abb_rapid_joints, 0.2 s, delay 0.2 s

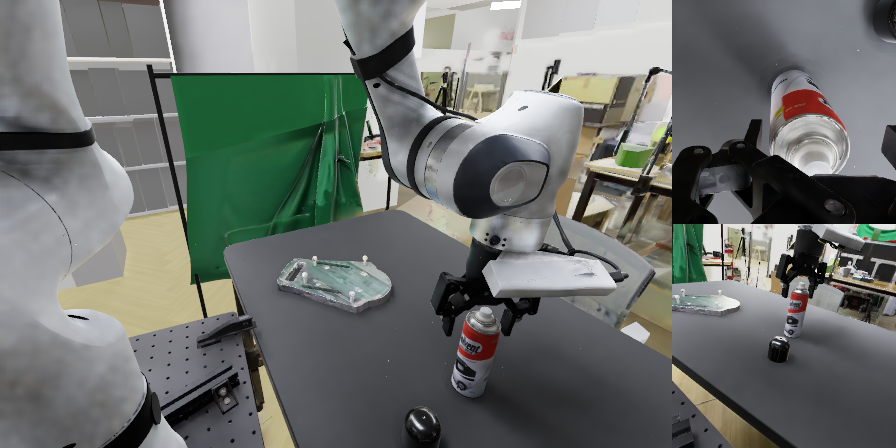R joints -20 13 16 -136 -4 146 -71, 499 -23 123, -2 2 -100, -94 35 3, 87. Camera 152 -287 491, 35 83 -43, 92 -39 0
MoveAbsJ [-19.8,12.8,16.4,-135.9,-4.0,145.9,-70.9], vmax, fine, tool0;
g_MoveTo 87.3;

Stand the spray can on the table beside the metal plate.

MoveAbsJ [-18.9,14.4,15.5,-134.9,-6.3,147.6,-69.4], vmax, fine, tool0;
g_MoveTo 87.8;
